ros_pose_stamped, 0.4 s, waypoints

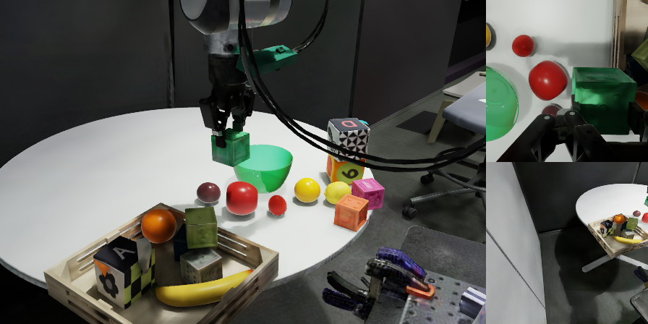R 534 -185 214, -3 3 -100, 16 99 2, 48. Camera 102 525 570, 44 -78 -44, -87 -49 0
pose: {position: {x: 0.5337, y: -0.1847, z: 0.2137}, orientation: {x: -0.078, y: -0.997, z: -0.012, w: 0.015}}
gripper: {position: 0.0482}

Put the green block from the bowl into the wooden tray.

pose: {position: {x: 0.4928, y: -0.0180, z: 0.2188}, orientation: {x: -0.069, y: -0.998, z: -0.002, w: 0.001}}
gripper: {position: 0.0082}
